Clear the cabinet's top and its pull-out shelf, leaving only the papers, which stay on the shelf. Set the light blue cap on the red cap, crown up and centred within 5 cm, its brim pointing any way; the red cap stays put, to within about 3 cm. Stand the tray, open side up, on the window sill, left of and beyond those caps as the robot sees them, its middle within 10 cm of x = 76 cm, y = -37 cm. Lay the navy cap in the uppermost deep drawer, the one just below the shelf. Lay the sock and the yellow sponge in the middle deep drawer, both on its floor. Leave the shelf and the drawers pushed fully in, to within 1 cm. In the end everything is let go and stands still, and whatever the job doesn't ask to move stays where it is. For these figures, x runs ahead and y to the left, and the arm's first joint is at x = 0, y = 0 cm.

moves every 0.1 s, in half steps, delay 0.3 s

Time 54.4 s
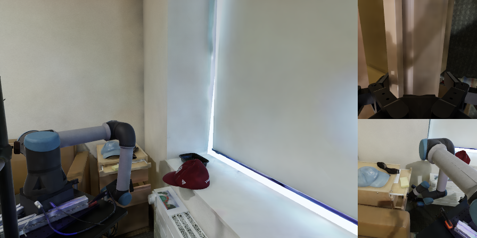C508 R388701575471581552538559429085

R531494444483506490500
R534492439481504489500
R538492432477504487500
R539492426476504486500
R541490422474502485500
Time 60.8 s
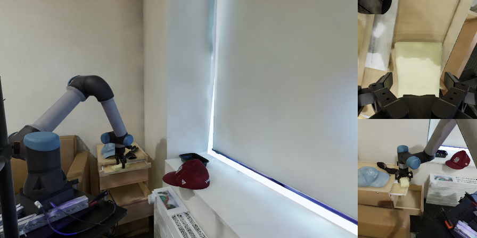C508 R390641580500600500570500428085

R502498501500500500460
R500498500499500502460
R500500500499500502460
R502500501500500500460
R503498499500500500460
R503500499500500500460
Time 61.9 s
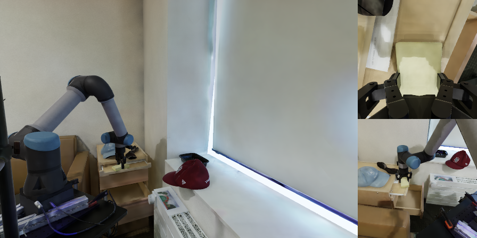C508 R390641580500600500570500429054

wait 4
R501482498
R503464495500502500490
R514462471506510506490
R524472449513520510490
R538484425520528513490
R542486418522532514490
R543496416522532514490
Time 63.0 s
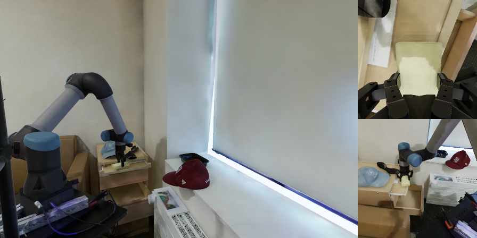C508 R392636576497600503566504425054

R540502421520532513490
R528530447515524511490
R517550466511516509490
R503570495505506503490
R494572506
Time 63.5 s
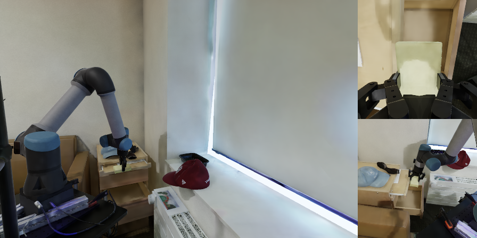C508 R401636558489597520545523414054

R485556526
R480536535
R476514546
R474508547
R470504554
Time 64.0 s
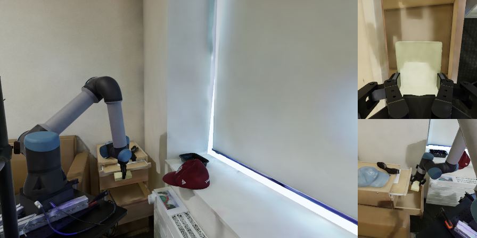C508 R400648560489597523542526413054

R468504558
R466504561
R466504561
R467504559
R469504556
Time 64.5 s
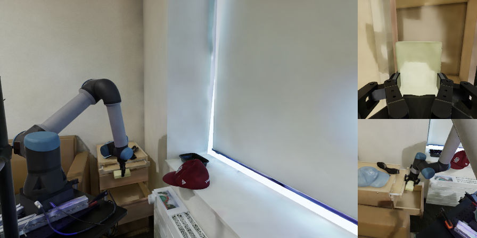C508 R395649572489597523542525413054

R475504541
R481504530
R487504520
R487504518
R490504510
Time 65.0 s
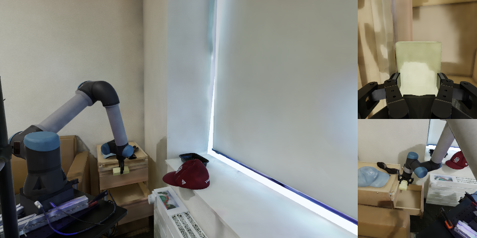C508 R390649583489597523542526413054

R493504505
R495504502
R495504502
R496504500
R496502500
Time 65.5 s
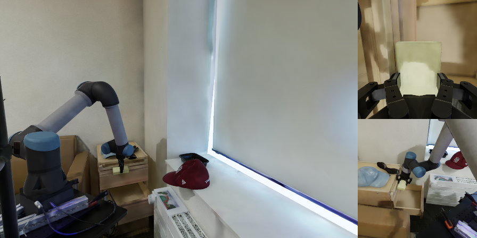C508 R388649585489597523542525413054

hold
hold
hold
R509506484
R516512468
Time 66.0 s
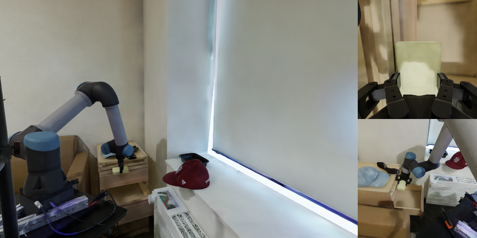C508 R388650585489597523542525413054

R521532450
R520548447
R508584461
R495608476
R485630487
R482634487
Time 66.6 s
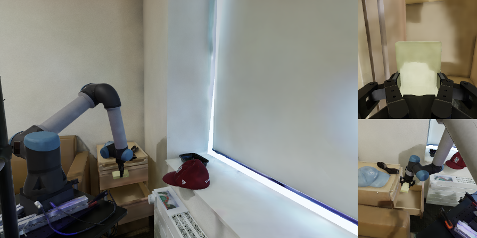C508 R391656577489597523542525413054

R481638489
R480638491
R481628496
R482616504
R486592513
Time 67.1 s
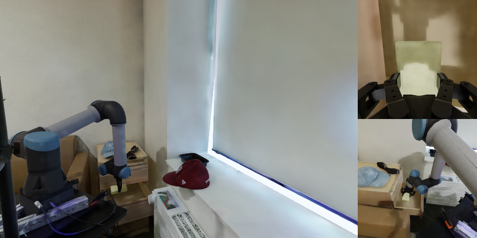C508 R386689574488597523542526413054

R487576520
R491560520
R492554518
R497540510
R500530504
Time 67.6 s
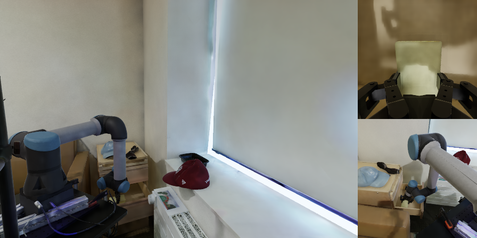C508 R382710577488597523542526413054

R501514498
R503506499
hold
hold
hold
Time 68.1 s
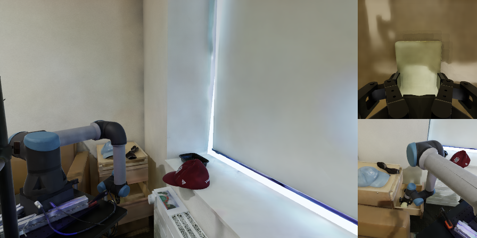C508 R382716578488597523542526413054

hold
R502500501500500500524
R502500501500500500524
R502500501500500500524
R501500498500500500519
R501500498500500500506
hold
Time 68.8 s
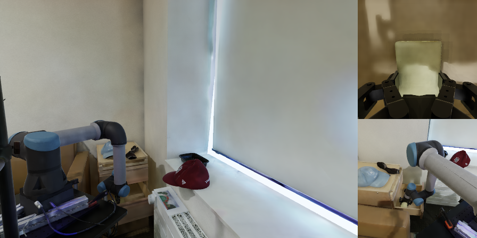C508 R382716578489597523542525413072

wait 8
R502480497
R505460491
R518420480497500498500
R529396473493500496500
R544364470486498492500
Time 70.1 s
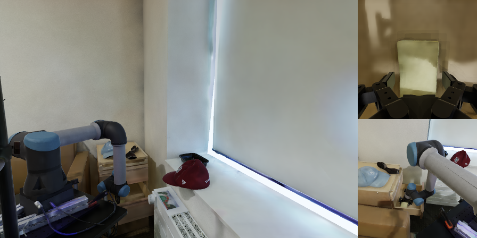C508 R382713577489597522542525413078

R551352471483494490500
R554338489485484489500
R551336503489474491500
R546334521492466493500
R543336526494462494500
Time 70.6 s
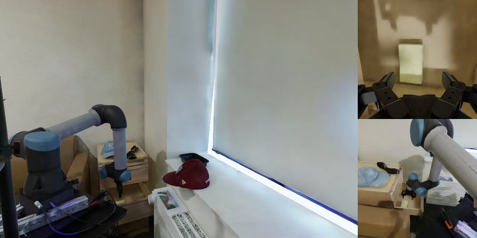C508 R391685570493599512547514413078

R542336531495460493500
R543334529495460493500
R542334531495460493500
R540334534494460494500
R532346557496458495500
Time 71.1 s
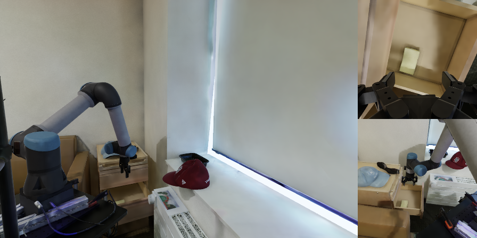C508 R401648575496600505571506430078

R523358577496456495500
R502396616497454496500
R484422638497454496500
R467460661501456498500
R460478661501460498500
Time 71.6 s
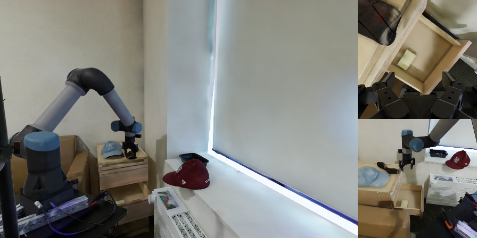C508 R408615589499600500590501457078

R459494651500464500500
R460496640500468500500
R466498614500472500500
R469498595500478500500
R478500563500484500500
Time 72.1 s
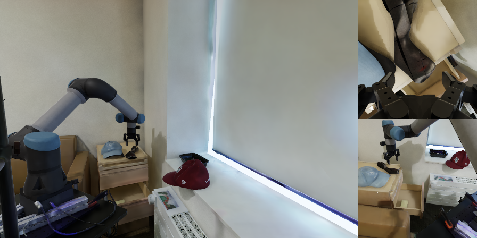C508 R401609624500600500599500486078

R483502548500488500500
R487502523500494500500
R490502510
R493502501
R493502501
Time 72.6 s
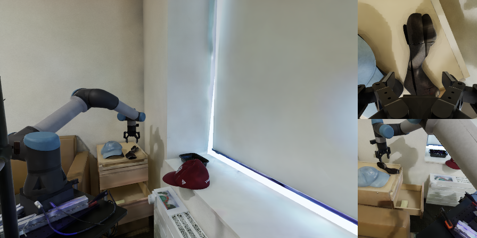C508 R397609639500600500600500498078

R493500501
R493502501
R496502500
hold
hold
hold
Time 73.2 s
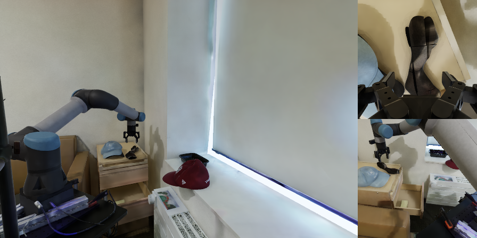C508 R397609639500600500600500498078

R498518492500492500484
R495538484500484500484
R493558480500480500484
R493562480500480500500
R496560486500488500500
R498554492500492500500
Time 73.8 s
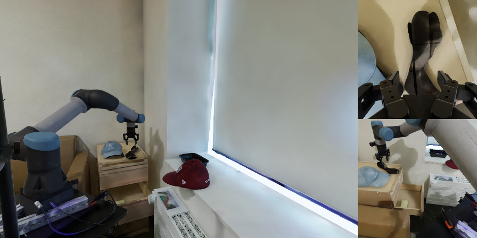C508 R396615637500600500600500506062

R501548498
R501546498
R501542498
R501538498
R501522498
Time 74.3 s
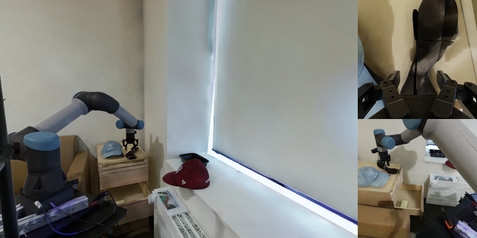C508 R395627635500600500599500512061

R500510500
hold
hold
hold
R502500501500500500460
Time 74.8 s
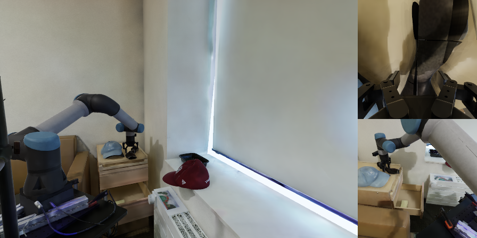C508 R395632635500600500599500512061

R502500501500500500460
R503500499500500500460
R501500498500500500460
R501500498500500500467
R502498501500500500468
R502498501500500500468
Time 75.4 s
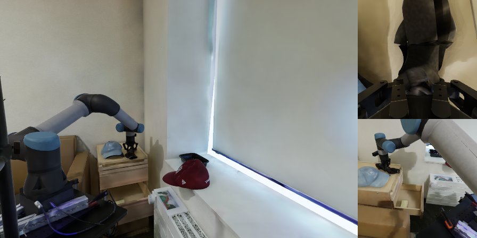C508 R395632635500600500599500512032

R502500501500500500468
hold
hold
hold
hold
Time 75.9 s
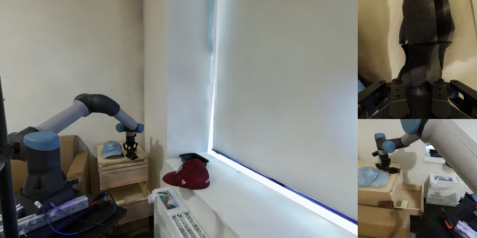C508 R395632635500600500599500512032

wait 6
R500478500
R500456500
R500418500
R500394500
R503378490500506500490
R508376482500512500490
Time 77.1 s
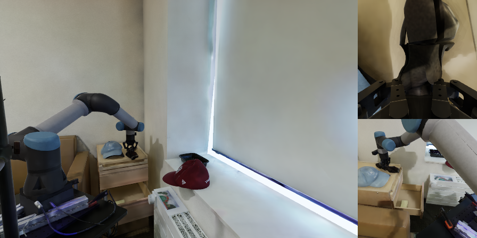C508 R395628635500600499599500512032

R518406448500532500490
R525436422503546499490
R534480386501564498490
R540496371501572498490
R544514357500580500490
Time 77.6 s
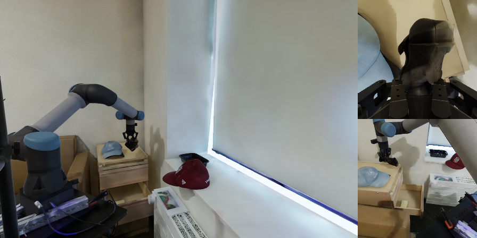C508 R398605627499600499600500496032

R545514358503582499490
R544518360503582499490
R544520360501580498490
R538552367500574500490
R533578381501566498490
